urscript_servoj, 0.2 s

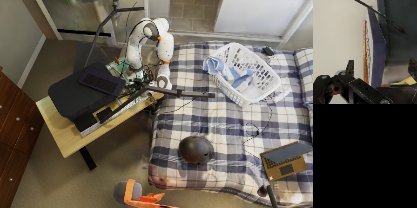R joints -36 24 -43 -152 -31 90 72, 154 -162 203, -69 -72 -1, 0 1 -100, 82. Camera 1051 -536 1642, -38 27 -88, 58 81 0
servoj([-0.6313, 0.4231, -0.7472, -2.6517, -0.5389, 1.5748, 1.2493])
rq_move(8)

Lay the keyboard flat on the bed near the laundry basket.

servoj([-0.6536, 0.4383, -0.7881, -2.7047, -0.5979, 1.6399, 1.2649])
rq_move(36)
